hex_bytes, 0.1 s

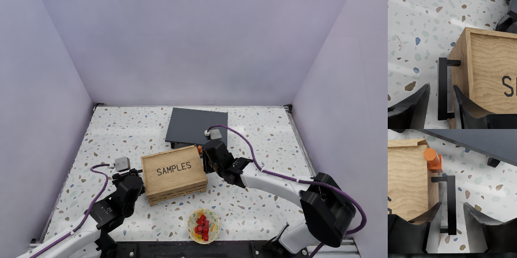R 77 760 438, -22 64 74, 97 3 25, 31. L -214 764 350, -14 46 87, 95 -18 25, 30. Camera 871, 2 78 62, 100 -2 0

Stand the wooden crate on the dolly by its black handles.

7EA8018127FA7F07F9A2B7FF7FA80480F7FA80DA6B
